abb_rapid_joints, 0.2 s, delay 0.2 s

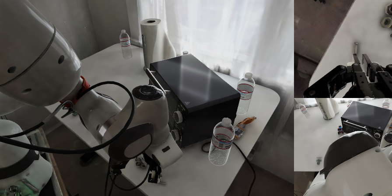R joints -91 26 49 -147 -55 157 50, 356 -229 39, 1 -1 -100, 67 74 0, 13. Camera 190 -541 647, 35 70 -62, 86 -51 -9
MoveAbsJ [-91.1,25.6,49.0,-146.6,-55.0,157.0,50.2], vmax, fine, tool0;
g_MoveTo 13.2;

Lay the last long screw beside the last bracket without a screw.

MoveAbsJ [-91.3,27.6,49.0,-144.9,-54.7,155.5,47.3], vmax, fine, tool0;
g_MoveTo 12.7;
